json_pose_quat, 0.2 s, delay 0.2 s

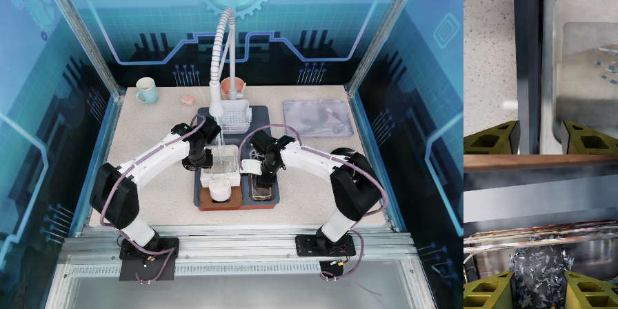R 234 -94 61, 2 20 -98, 100 -8 0, 31. L 269 129 124, 19 3 -98, 2 -100 -2, 32. Camera -166 13 940, 50 0 -86, -1 -100 -1
{"right": {"position": [0.234, -0.094, 0.061], "rotation": [0.067, -0.733, -0.673, -0.073], "gripper": 0.031}, "left": {"position": [0.269, 0.129, 0.124], "rotation": [0.013, -0.995, -0.009, -0.097], "gripper": 0.032}}

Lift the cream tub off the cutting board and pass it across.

{"right": {"position": [0.231, -0.095, 0.061], "rotation": [0.068, -0.734, -0.672, -0.065], "gripper": 0.000}, "left": {"position": [0.271, 0.127, 0.097], "rotation": [0.003, -0.997, -0.003, -0.079]}}
